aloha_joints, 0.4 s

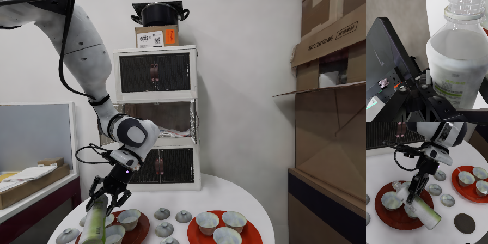R joints 10 21 -10 -130 24 113 110, 374 72 145, -56 33 -76, 60 -48 -64, 56. Camera 25 -382 459, 92 37 -6, 37 -93 -4
[0.175, 0.364, -0.180, -2.263, 0.413, 1.968, 1.915, 0.64]

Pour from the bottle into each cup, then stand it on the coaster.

[0.088, 0.149, -0.160, -2.487, 0.697, 2.127, 1.477, 0.18]
